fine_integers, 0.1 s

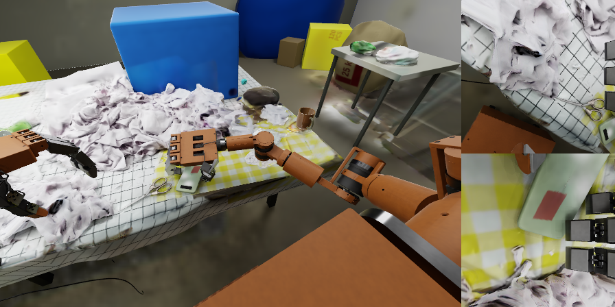R 602 -154 22, 16 -28 -95, -97 -23 -9, 51, tips -129 -45 138, -174 -125 123, -126 -134 127, -100 -158 117. L 561 240 189, -30 13 -94, 92 -23 -32, 110, tips -133 42 141, -203 167 114, -178 196 111, -148 221 102. Base. Head -29 43. Camera 74 -27 611, 64 -35 -68, -49 -87 -2
60224,-15439,2195,23271,-18696,4566,5104,-12851,-4550,13845,-17417,-12474,12270,-12553,-13441,12679,-10029,-15844,11665,56057,24033,18876,-22442,-17352,2269,10956,-13275,4161,14110,-20284,16692,11390,-17766,19647,11069,-14839,22095,10222,0,0,0,-5069,7494

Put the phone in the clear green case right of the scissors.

60261,-15352,1972,23323,-18731,4596,4916,-12867,-4563,13830,-17434,-12501,12330,-12549,-13433,12658,-9976,-15797,11664,56073,24062,18876,-22430,-17380,2282,10932,-13240,4137,14131,-20335,16732,11354,-17799,19666,11002,-14796,22060,10269,0,0,1,-5047,7494
